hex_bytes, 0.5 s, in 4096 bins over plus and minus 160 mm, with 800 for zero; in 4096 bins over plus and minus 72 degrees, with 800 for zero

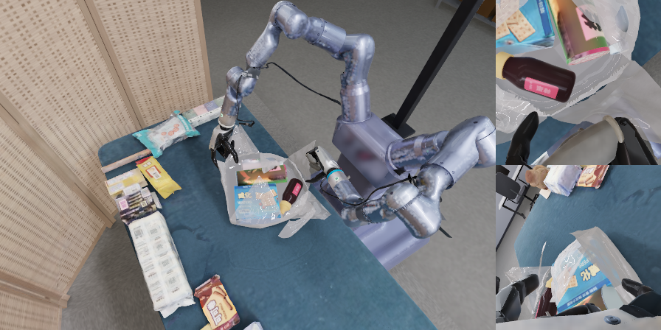R -76 849 602, 27 48 -83, -69 70 17, 87, tips -21 82 132, -38 155 137, -36 84 91, -54 79 83, -68 78 71. L 221 887 603, -29 95 14, 16 -10 98, 89, tips 21 78 135, 30 156 142, 30 73 86, 44 80 72, 60 82 59. Camera 1007, 0 82 58, 100 0 0

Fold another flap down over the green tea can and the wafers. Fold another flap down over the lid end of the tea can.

4E75AA88EA1D6EC6F1011800800800800800800800800800800800800800800800BEC63A89A9C095892E050800800800800800800800800800800800800800800800
